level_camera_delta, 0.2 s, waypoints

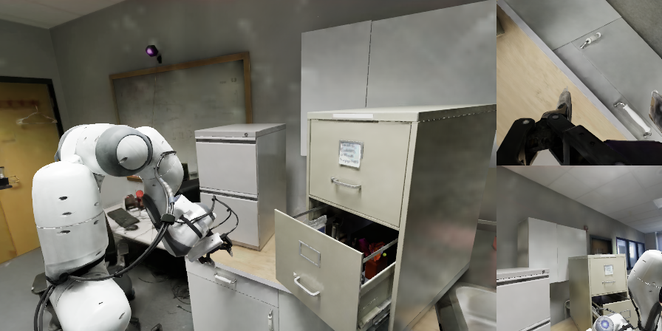R -132 615 877, 43 87 24, -88 47 -12, 81. Camera 806, -1 24 97, 100 4 0

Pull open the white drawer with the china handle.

R483545543501481489489
